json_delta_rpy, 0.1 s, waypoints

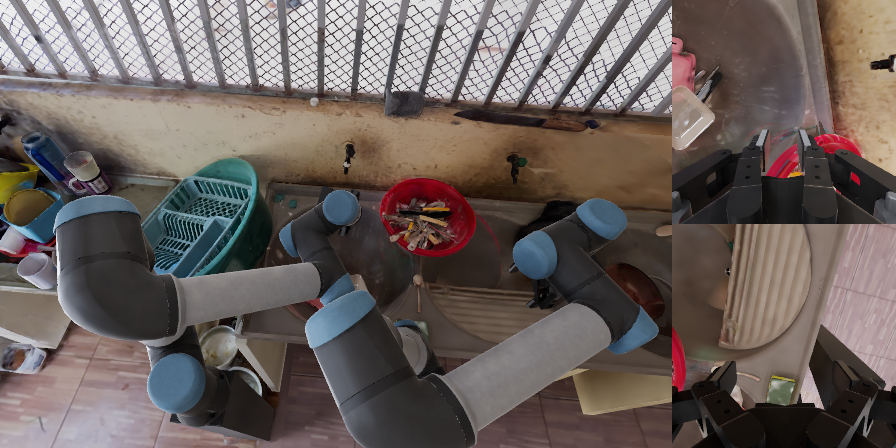R 267 -494 294, -2 3 -100, -97 -23 2, 85. L 489 -67 231, 54 -10 -84, 81 -22 54, 26. Camera -118 -49 1072, 56 2 -83, 8 -100 2

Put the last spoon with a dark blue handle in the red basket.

{"right": {"position": {"x": 0.2, "y": -0.8, "z": -0.3}, "rotation": {"roll": -0.3, "pitch": -0.1, "yaw": -0.2}}, "left": {"position": {"x": 10.7, "y": -11.4, "z": -50.3}, "rotation": {"roll": 3.6, "pitch": 5.4, "yaw": -5.0}}}
